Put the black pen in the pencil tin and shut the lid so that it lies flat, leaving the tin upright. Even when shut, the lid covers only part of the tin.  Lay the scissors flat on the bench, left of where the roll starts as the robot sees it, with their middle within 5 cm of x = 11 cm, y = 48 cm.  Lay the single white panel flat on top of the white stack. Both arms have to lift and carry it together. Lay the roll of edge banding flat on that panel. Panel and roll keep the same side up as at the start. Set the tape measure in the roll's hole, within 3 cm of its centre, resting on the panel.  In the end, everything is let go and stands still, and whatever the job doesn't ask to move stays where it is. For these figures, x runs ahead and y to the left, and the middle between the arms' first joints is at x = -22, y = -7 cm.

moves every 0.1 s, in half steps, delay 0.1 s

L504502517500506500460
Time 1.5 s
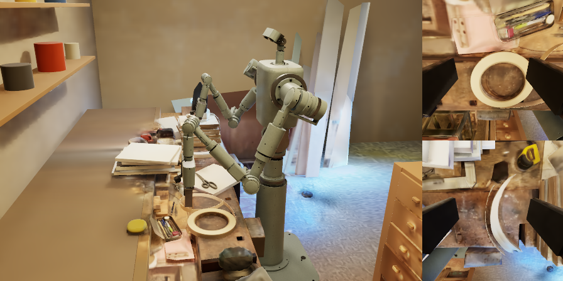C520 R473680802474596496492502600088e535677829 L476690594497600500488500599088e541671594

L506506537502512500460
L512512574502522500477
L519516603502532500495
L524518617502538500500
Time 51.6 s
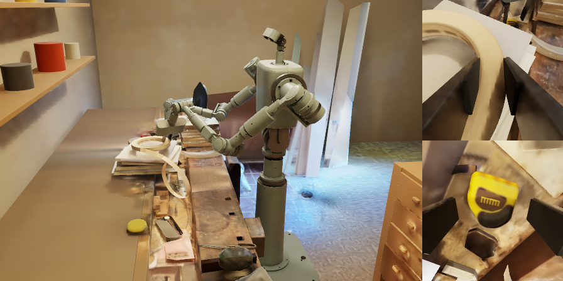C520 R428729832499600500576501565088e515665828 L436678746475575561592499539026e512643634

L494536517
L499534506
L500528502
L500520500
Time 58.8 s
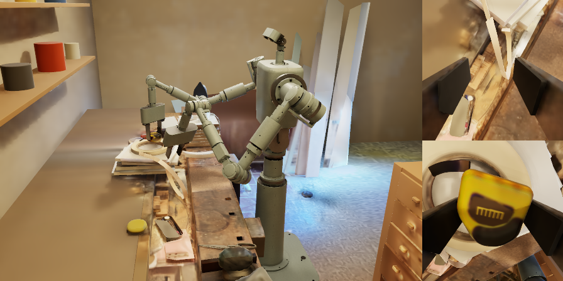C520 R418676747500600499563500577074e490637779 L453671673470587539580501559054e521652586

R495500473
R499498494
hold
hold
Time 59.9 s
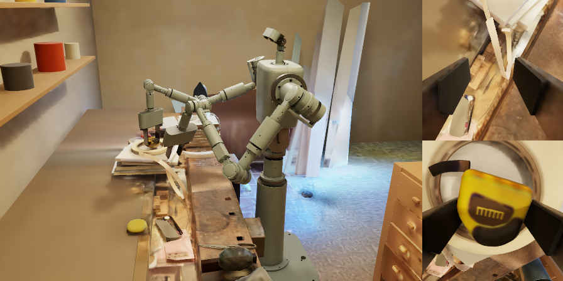C520 R417682741499600499562501578074e491636775 L453671673470587539580501559054e521652586

R500522500
R502514500
hold
hold
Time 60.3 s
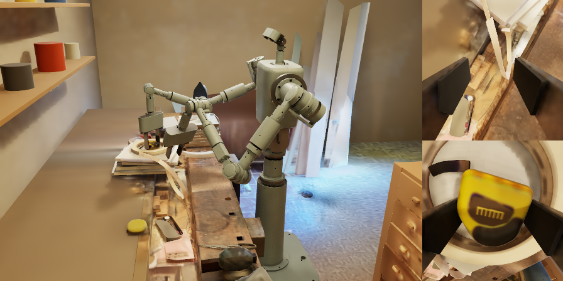C520 R417686741500600500562501578074e492637775 L453671673470587539580501559054e521652586

hold
R500500500500500500514
R500500500500500500512
R500500500500500500508
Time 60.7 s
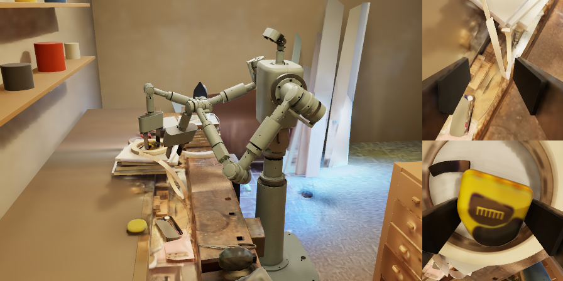C520 R417686741500600500562501578082e492637775 L453671673470587539580501559054e521652586

hold
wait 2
R500480500
R500460500
R507430511
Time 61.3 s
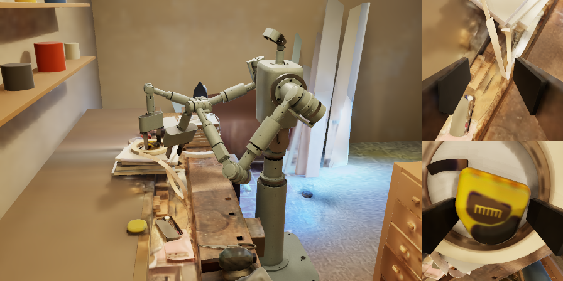C520 R417684741500600500562500578087e492637775 L453671673470587539580501559054e521652586

R514408522
R531424552
R550442582
R541466569
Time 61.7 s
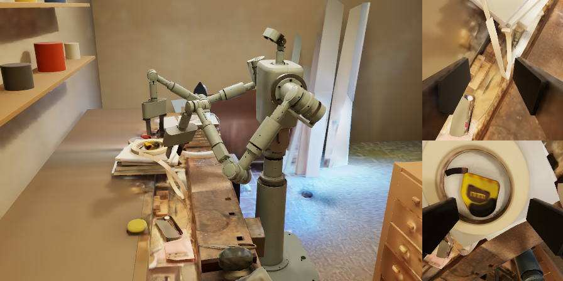C520 R423667748500600499562501578087e490635777 L453671673470587539580501559054e521652586

R526484543e509520513
R510492523e506510501
hold
hold
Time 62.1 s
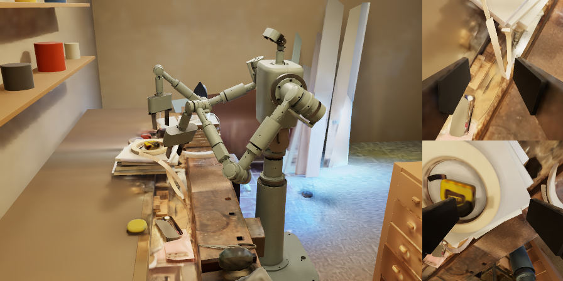C520 R428663758499600500563501578087e491640782 L453671673470587539580501559054e521652586

hold
hold
hold
hold
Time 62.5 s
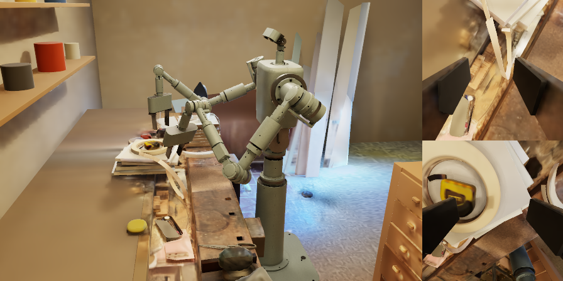C520 R428663758499600500563501578087e491640782 L453671673470587539580501559054e521652586

hold
hold
hold
hold
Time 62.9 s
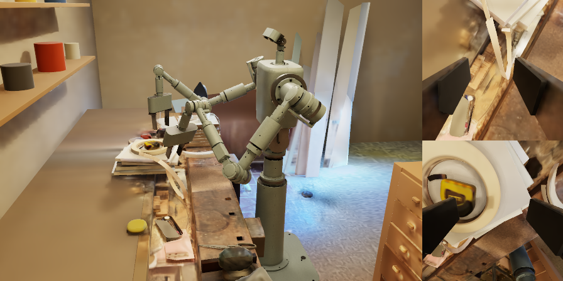C520 R428663758499600500563501578087e491640782 L453671673470587539580501559054e521652586

hold
hold
hold
hold
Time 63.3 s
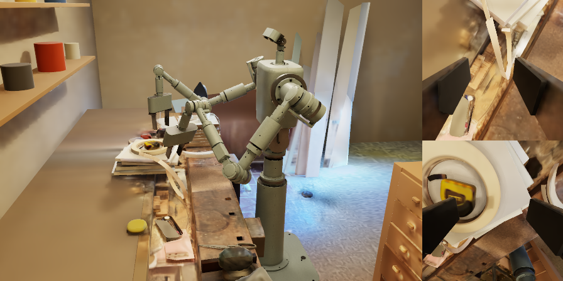C520 R428663758499600500563501578087e491640782 L453671673470587539580501559054e521652586

done
